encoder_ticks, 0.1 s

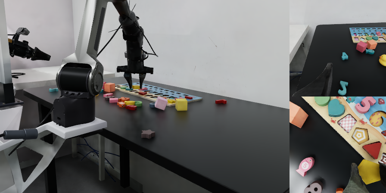R joints 29 117 -79 6 34 -14, 404 -55 53, 28 24 -93, 62 -79 -2, 33. L joints -6 -1 2 -3 20 2, 175 275 163, 94 -12 -33, -14 -99 -2, 100. Camera -338 -869 261, 68 70 -23, 72 -70 0
2380,3379,1147,2112,2431,1891,33,1977,2042,2071,2014,2278,2074,100

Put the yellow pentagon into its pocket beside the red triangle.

2371,3390,1130,2152,2427,1802,28,1977,2042,2071,2014,2278,2074,100
